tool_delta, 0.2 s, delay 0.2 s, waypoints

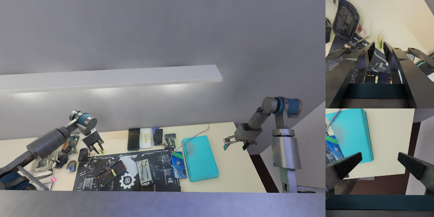R 389 766 357, 1 100 -1, 100 -1 0, 92. L -380 921 415, 0 100 0, 71 0 70, 24. Base. Camera 958, 1 77 64, 100 -2 0

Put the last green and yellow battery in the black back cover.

R500500500 L504499501500500500502 B500500501
